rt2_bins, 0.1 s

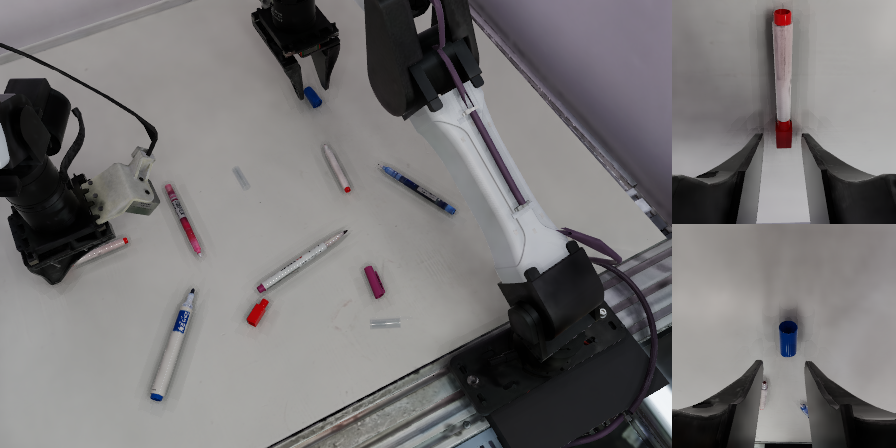R 468 -244 42, 1 0 -100, 5 -100 0, 34. L 365 157 22, -1 0 -100, -100 -1 1, 31. Camera -110 6 718, 45 -23 -86, -46 -89 0

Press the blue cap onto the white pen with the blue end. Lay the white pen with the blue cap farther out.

0 128 128 128 128 128 128 156 123 125 135 128 129 139 163
